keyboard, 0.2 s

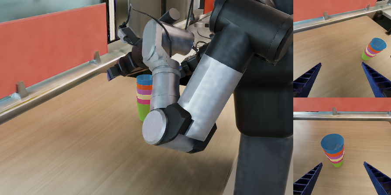R 91 427 1306, -84 47 27, 31 2 95, 103. L -76 342 1060, -48 54 70, 79 -8 60, 103. Camera 618, 0 37 93, 100 0 0

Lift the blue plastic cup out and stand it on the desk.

R> d4 f7 s5 j1 L> d8 f4 w16 i1 e3 j1
